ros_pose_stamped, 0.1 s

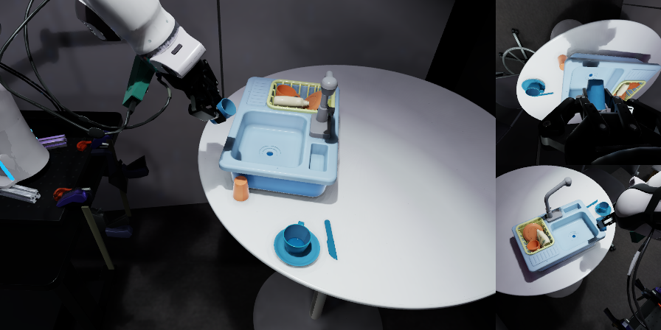R 540 -73 215, 46 18 -87, 2 98 22, 37. Camera 589 -720 686, 1 72 -70, 100 -2 0
pose: {position: {x: 0.5405, y: -0.0732, z: 0.2148}, orientation: {x: 0.038, y: 0.966, z: 0.103, w: 0.235}}
gripper: {position: 0.0372}

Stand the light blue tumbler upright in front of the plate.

pose: {position: {x: 0.5671, y: -0.1134, z: 0.2083}, orientation: {x: -0.015, y: 0.951, z: 0.099, w: 0.294}}
gripper: {position: 0.0004}
